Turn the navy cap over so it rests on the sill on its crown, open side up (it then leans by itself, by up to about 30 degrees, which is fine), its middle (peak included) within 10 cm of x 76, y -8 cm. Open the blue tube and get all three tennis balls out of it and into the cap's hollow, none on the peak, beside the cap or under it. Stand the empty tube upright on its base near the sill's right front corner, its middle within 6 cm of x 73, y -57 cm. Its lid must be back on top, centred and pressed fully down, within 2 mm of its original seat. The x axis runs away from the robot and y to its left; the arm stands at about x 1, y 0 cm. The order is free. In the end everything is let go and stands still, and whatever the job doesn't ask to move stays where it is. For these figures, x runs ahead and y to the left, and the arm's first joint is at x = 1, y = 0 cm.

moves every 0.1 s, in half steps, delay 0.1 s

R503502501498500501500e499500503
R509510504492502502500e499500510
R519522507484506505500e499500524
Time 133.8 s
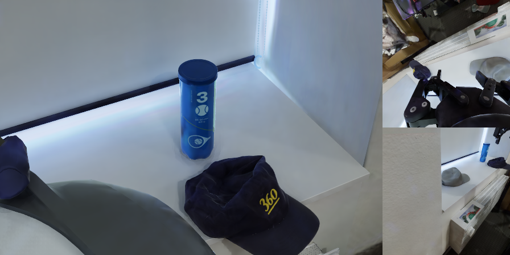C539 R419647383528593524404527504088e477551281

R532536511473510510500e496500540
R543548516460512515500e496500559
R551556518451516520500e497502575
R552560524444518527500e498504593
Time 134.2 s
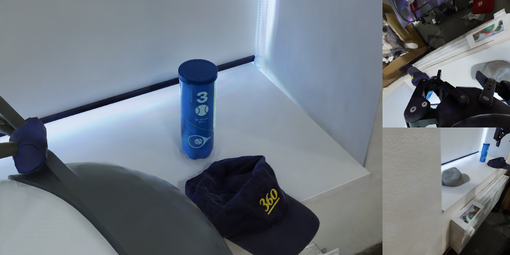C539 R423652384524596511403523506088e477551285

R552562527440520537500e502510607
R550564532438520545500e507516618
R549564538439522554500e514522625
R547562546443526563500e521530633
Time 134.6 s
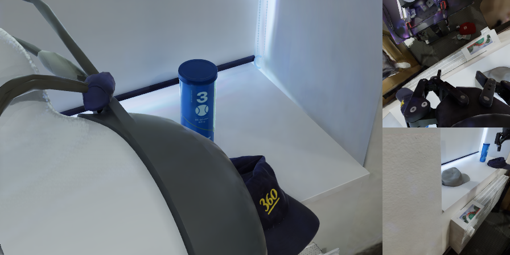C539 R434663387505598482401508513088e479552298

R547558558450528571500e530538637
R555552574459532579500e543546638
R565548591471536583500e555556635
R579544606482542586500e563564630
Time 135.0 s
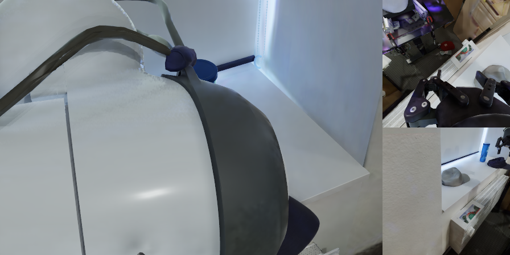C539 R443672394467586461407479531088e483556316

R598542621496546585500e571572623
R620542630510550581500e580580615
R646544638523554575500e585586605
R671548637534556566500e590592593
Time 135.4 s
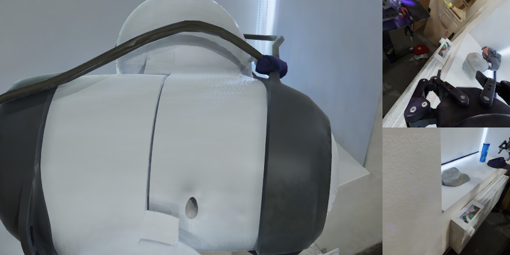C539 R460680409426563474435445553088e494565332

R694550629543560555500e592594582
R713554618549560542500e594596569
R729554601554560530500e593596556
R736554583556558519500e590596543
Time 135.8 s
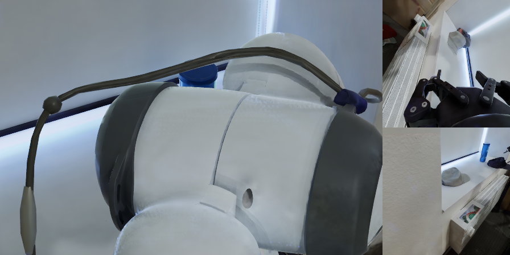C539 R490689427410541514472420554088e507577342

R736552564555556509500e585594535
R730550542552552501500e578590525
R715548525548546494500e570584518
R696542513544540487500e562576513
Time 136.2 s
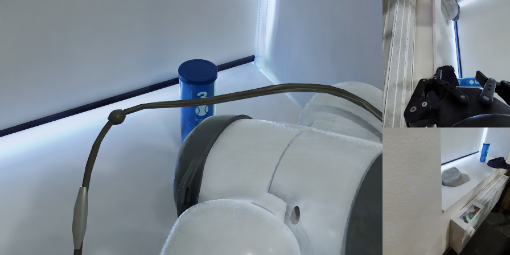C539 R527697434419529551490407536088e520589346

R672536505538534486500e554568507
R641526500531528486500e544558506
R608518500525520487500e533546503
R571510501518512491500e521534504
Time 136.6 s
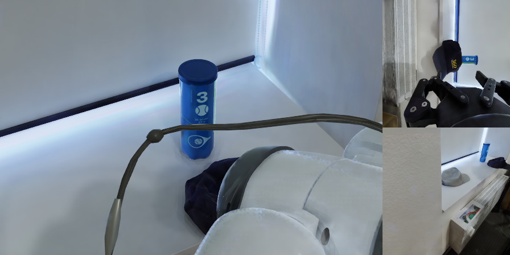C539 R553703433433524570489403522088e528598347

R536502506511504495500e512522504
R517498508508500498500
R509496511506500499500
R508494509
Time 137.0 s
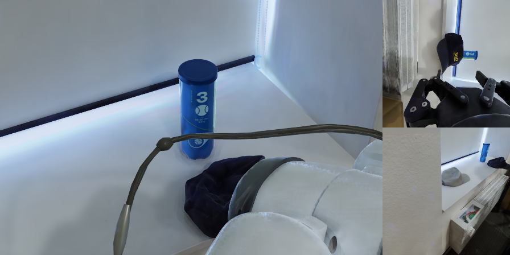C539 R559705433436522574487403518088e530600347

R507496507
R506496506
R505498504
R504500502
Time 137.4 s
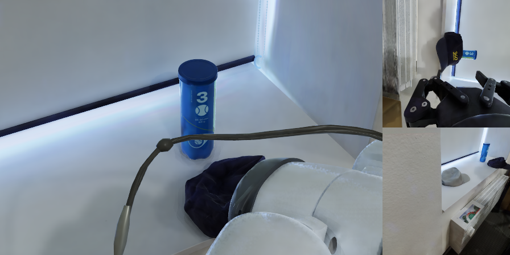C539 R559704433437521574487402517088e530601347

hold
hold
hold
hold
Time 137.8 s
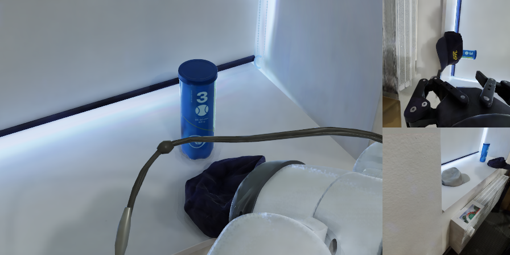C539 R560704434436521574487402516088e530602348

hold
R488522515506500506470
R477544528512500512470
R476548526512500512472
R468560536516498514483
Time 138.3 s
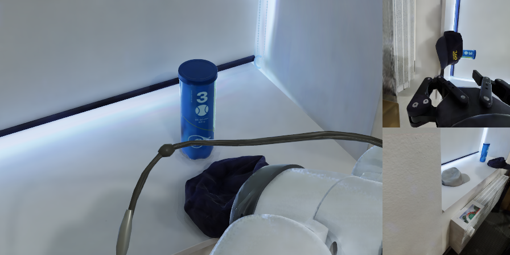C539 R558706435436517575489402514070e531605348

R466560544518500515492
R468556550519500516500
R461542559519500516500
R456530567518500515500
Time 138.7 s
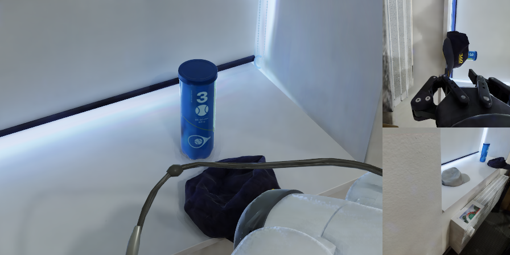C539 R552715441435507576496400506057e532616351

R454514570517500513500
R454504570513500510500
R470498551510500508500
R487498532505500504500
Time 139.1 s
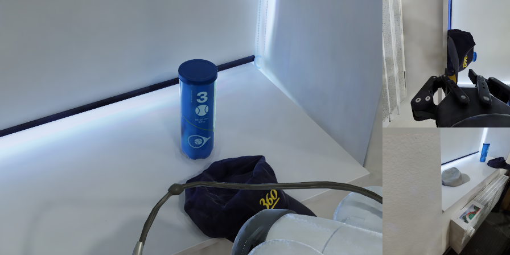C539 R544718450435497576502400498057e532625352

R499500517
R504500510
R502500508499502503460
R503500505499502503460
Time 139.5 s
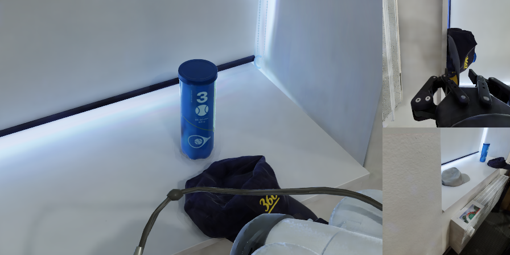C539 R543718452434495575503400496055e532627353

R503500505499502503460
R503500505498502501460
R502500503498502501467
R502500503498500501476
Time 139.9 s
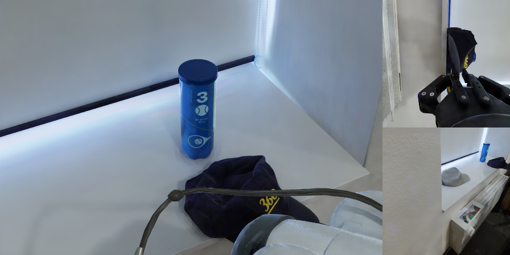C539 R543718453435495576503400496019e532627353

R501500502498500501486
R502510499494500499488
R500514496494500499489
R500514496494500499489
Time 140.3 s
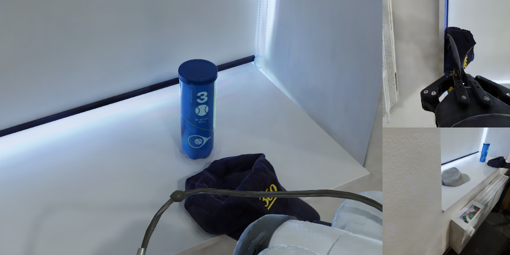C539 R543716454435492576505400494011e533627352

R500514496
R500514496
R500514496
R500514496
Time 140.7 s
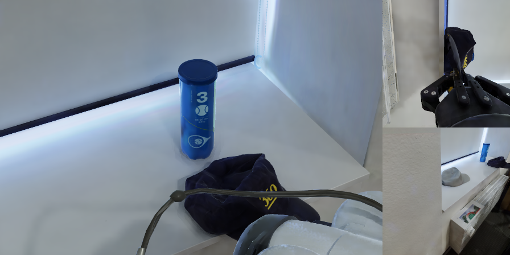C539 R543716454435493576505400495011e533627352

R501488494
R500462493
R504422491
R504384488
R502354485
R496338482498498497492
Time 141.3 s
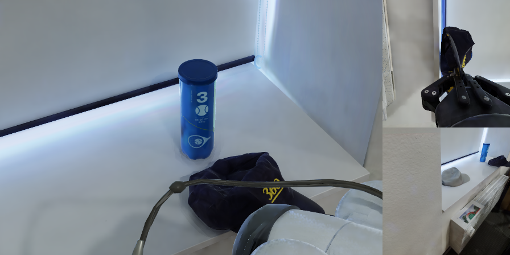C539 R546708454436495577505400497006e532619351

R487346480501498497494
R479348480506496501494
R473382483507496503495
R470414486509496504495
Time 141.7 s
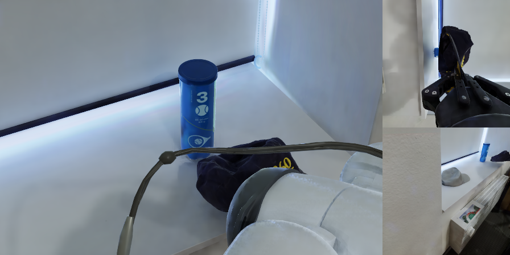C539 R549695453436499577502400500006e530607350

R471436487509496504495
R470448490509496504495
R474448492511494503495
R476446496511494503495
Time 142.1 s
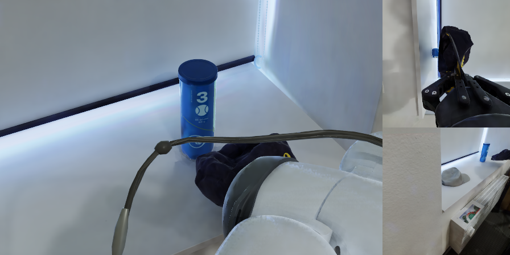C539 R548693452437500577502400502006e529603349

R479446496511494503495
R485460495510496501495
R491478494507498500495
R499494494
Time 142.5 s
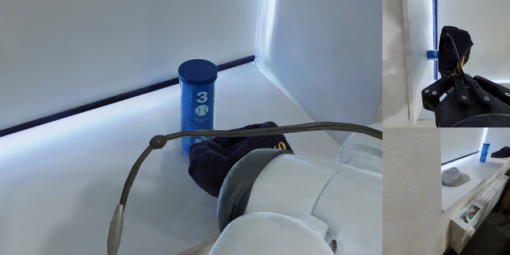C539 R545686452435496576504400498006e528600348

R500504496
R502508499
R501506502
R502504503
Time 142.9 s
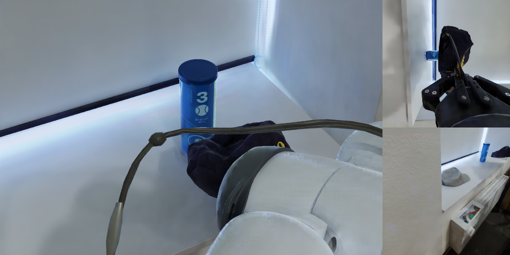C539 R545685451435495576503400496006e528599348

R503504505
R503504505
R503504505
R503504505
R503504505
R503502505
R503502505
R503502505
R502500503
hold
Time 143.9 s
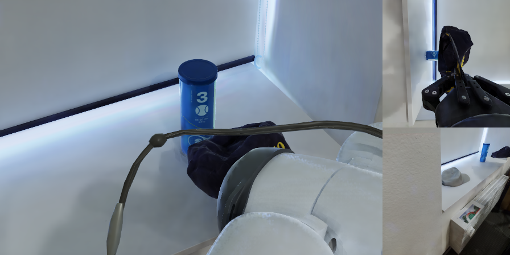C539 R545686451435495576503400496006e528600348

hold
hold
hold
R502498499469498538495
R503498501440496570495
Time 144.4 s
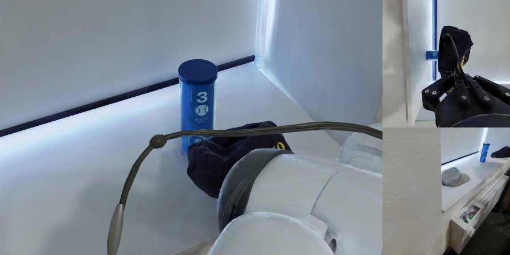C539 R545686451435495575505400498006e528600348

R503498501444496565495
R503498501432496580495
R502500499422494590495
R502500499435494573495
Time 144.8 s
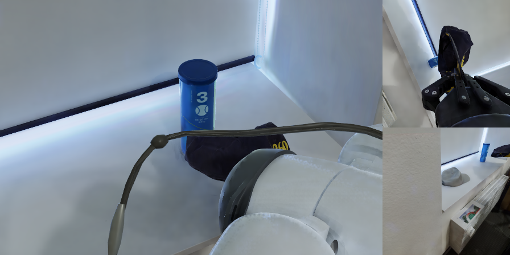C539 R545686451435494576539412526006e528600348

R502502499425494581495
R500504500417492591495
R500504500430494573495
R500502500424492582495
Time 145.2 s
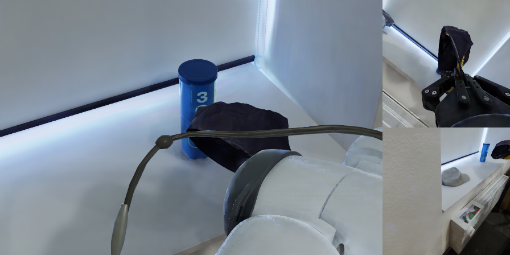C539 R545685451435493576568449553006e529600347

R500502500416492589495
R500502500432494572495
R500502500424492582495
R499502498416492589495
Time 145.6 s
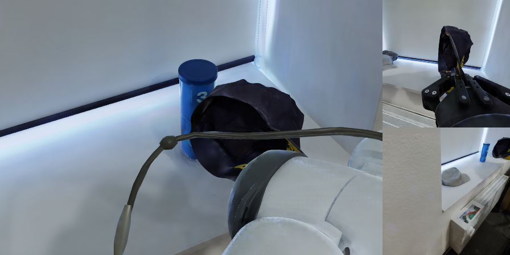C539 R545685451435492576576507565006e530600346

R499502498430492573495
R499502498424492582495
R499502498416492589495
R500502500430492573495
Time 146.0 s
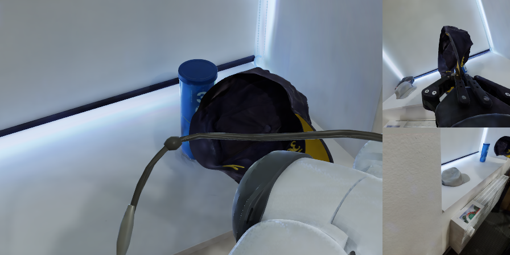C539 R545685451435492576561554558006e531600346

R471502494447498547495
R442504489456502524495
R414504482460504515495
R393498474459506509495
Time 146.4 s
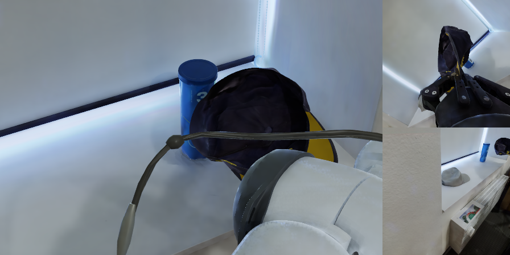C539 R543687452436494576543580542006e530599346

R384492468459508506495
R408486469467508504495
R412482467467510504495
R413486465468512505495
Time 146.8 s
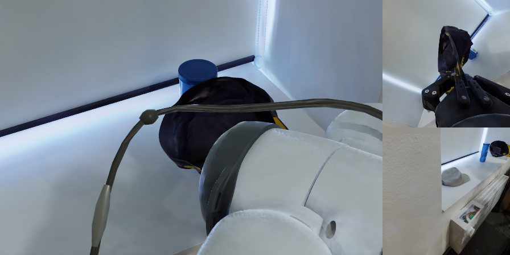C539 R528688451436503577540587529006e523590345

R404488463464514506495
R418490466470512504495
R414488466470512504495
R410488468468512505495
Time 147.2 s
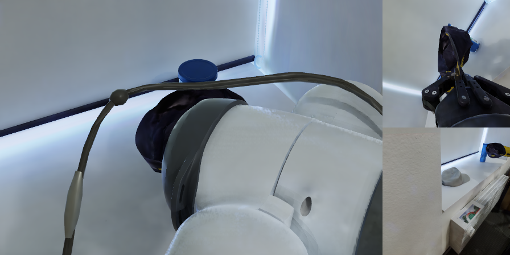C539 R517688449439512578538591516006e516582342

R403490468465512505495
R420490469470510504495
R417488471470510504495
R416488474470512504495
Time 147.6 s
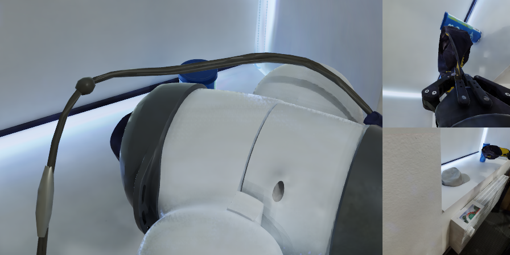C539 R504688448441520578535593503006e509576340

R408490477467512504495
R422490475472510503495
R419490479472508503495
R419490482472510503495
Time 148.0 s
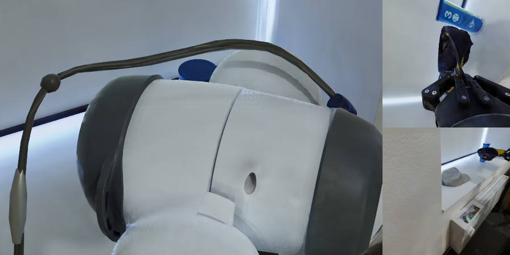C539 R492688448443528577533594490006e503571338

R412492486469510503495
R427492484473508502495
R423492486473508502495
R425494489472510503495
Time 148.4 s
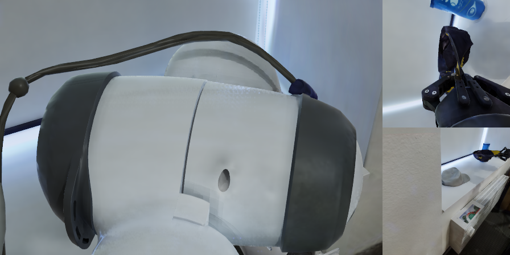C539 R479688450443535575529593478006e497569336

R417496495469512503495
R434494496475510501495
R436512499477508500495
R445526499479508501495
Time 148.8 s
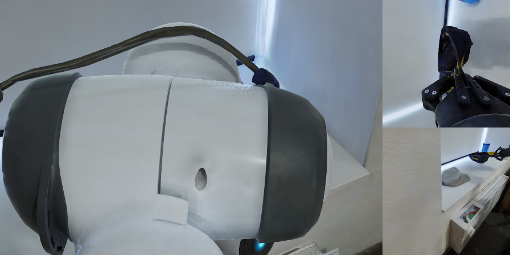C539 R467689450444543571526590466006e492568336

R453540500479508501495
R459544502481508500495
R475550501486506497495
R488548500491506496495
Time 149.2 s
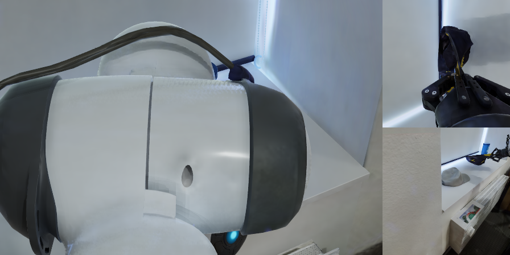C539 R460693451445547569523588459006e489569338

R497544499493504497495
R503538498495504496495
R504532500497502495495
R504528500499502494495
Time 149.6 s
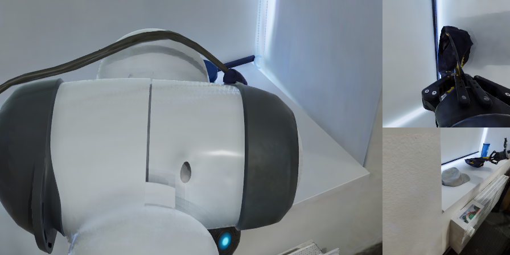C539 R458699451445548568522587456006e489572341

R503524498500502493495
R503524498500500493495
R502520496500500493495
R502514496500500493495
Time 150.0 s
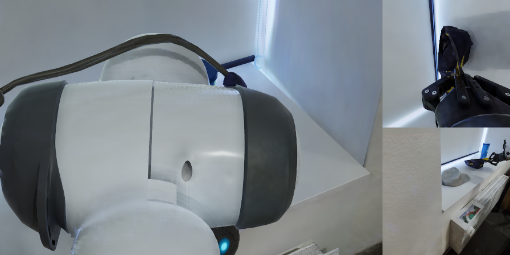C539 R458702451446549568522587455006e489574343

R502510496
R503508493
R503508493
R503508493
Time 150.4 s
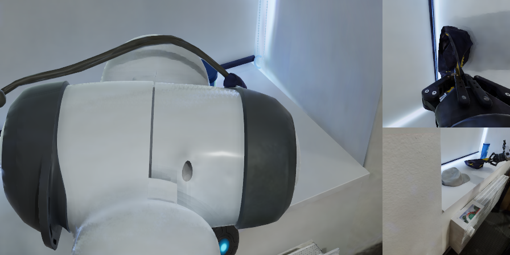C539 R458702451446549568522587455006e489575344

R503508493
R503506493
R503506493
R500504493
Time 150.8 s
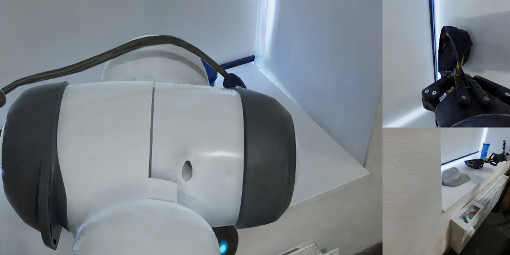C539 R459703451447549569523587456006e489575344

R503504493
R503502493
R502500496
R502500496
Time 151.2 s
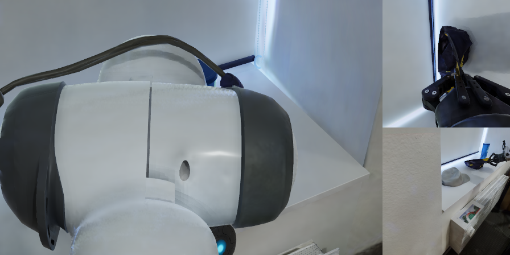C539 R458703451447550569524586456006e489575344

R502498496
R502498496
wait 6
R501498497499500503540
R499498498499500503540
R499496498499500503540
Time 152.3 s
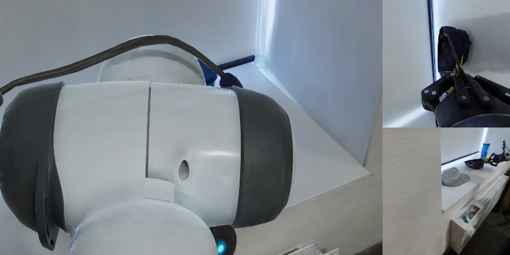C539 R459704451448551568524586455013e489575344

R497494502501498502530
R497492502501498502521
R497494502503498501512
R497496502
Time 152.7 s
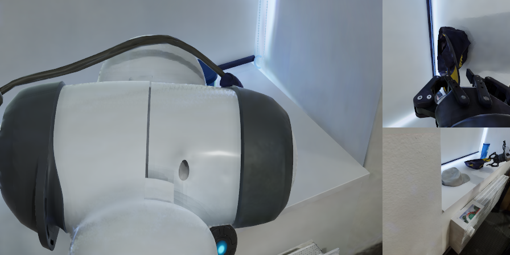C539 R459704450448551569524586454047e489575344

R496498500
hold
hold
hold
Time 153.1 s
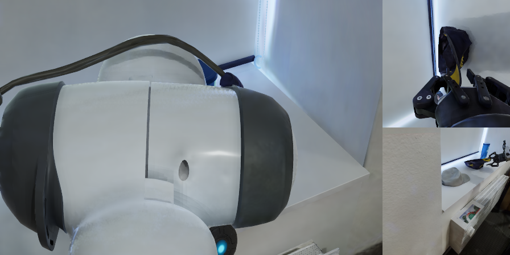C539 R459703451447550569523586455049e489575343

hold
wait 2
R517486478
R533470458
R560442442503496493539
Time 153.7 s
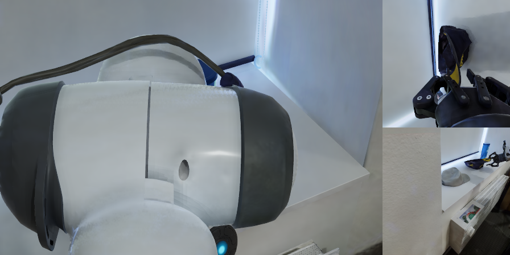C539 R459703449447550568524586455049e489574342

R581416434507496489539
R581408467515490479536
R569408498523486472527
R553418529527480464518
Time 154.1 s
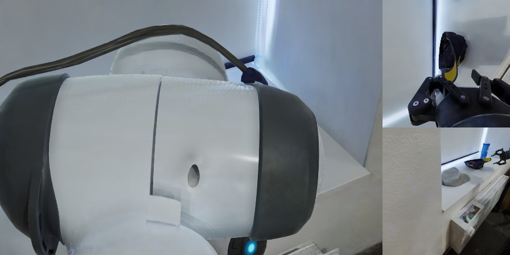C539 R471692444448551569534586462080e491566334

R543434547527478460508
R544446560526478458500
R547452572527480455500
R550458582527480455500
